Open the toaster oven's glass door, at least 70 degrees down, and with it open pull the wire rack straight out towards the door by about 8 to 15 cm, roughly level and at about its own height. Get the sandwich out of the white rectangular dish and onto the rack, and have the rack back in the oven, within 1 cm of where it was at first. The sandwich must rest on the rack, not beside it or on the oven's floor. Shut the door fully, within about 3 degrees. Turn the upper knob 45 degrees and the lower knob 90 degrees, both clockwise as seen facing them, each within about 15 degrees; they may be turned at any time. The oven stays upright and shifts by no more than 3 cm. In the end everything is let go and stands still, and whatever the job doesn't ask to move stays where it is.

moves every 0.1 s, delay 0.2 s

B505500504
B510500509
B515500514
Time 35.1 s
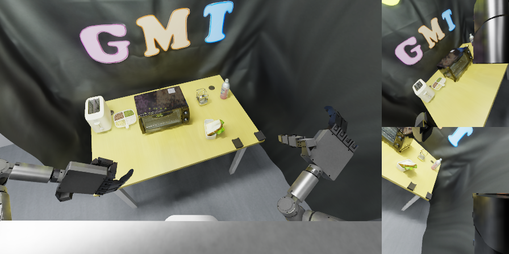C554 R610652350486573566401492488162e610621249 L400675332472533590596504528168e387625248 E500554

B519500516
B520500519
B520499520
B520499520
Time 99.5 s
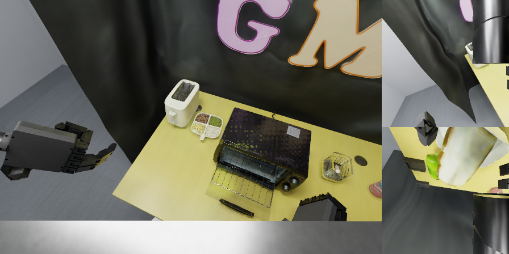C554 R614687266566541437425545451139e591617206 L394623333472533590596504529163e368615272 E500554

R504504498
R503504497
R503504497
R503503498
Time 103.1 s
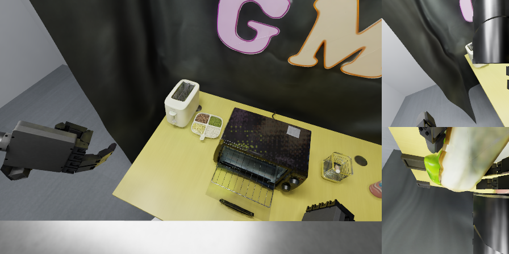C554 R620689261566541437425545452087e598617205 L394623333472533590596504529163e368615272 E500554

R502487498
R502487498
R502491498
R501491499
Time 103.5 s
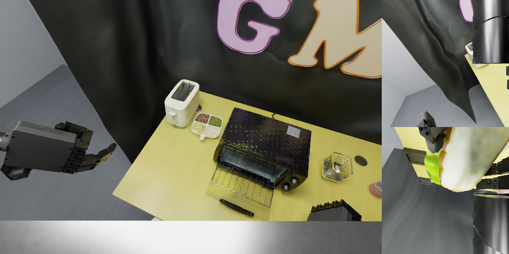C554 R622684260565541437425545452087e600615201 L394623333472533590596504529163e368615272 E500554

R500488500
R500486500
R500486499e496494491
R499487500e495494491
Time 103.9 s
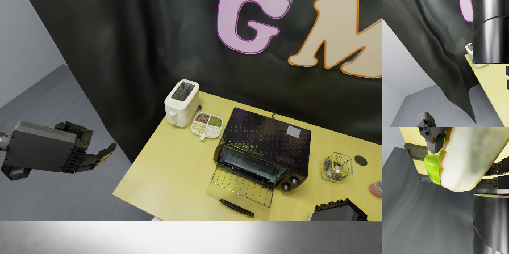C554 R622679260566541437425545452087e601613199 L394623333472533590596504529163e368615272 E500554

R499490499
R500489500
R500488500
R500487499
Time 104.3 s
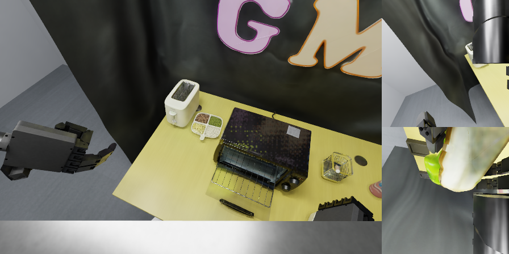C554 R622674260566541437425545452087e600611195 L394623333472533590596504529163e368615272 E500554

R500488499
R500494500
hold
hold
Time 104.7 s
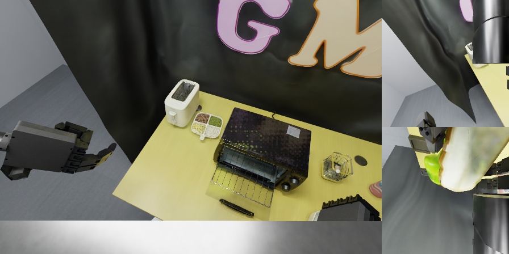C554 R622669260566541437425545452087e600609193 L394623333472533590596504529163e368615272 E500554

hold
R495500503500496501500
R490500507500491503500
R492500505500493502500
R492500505500493502500
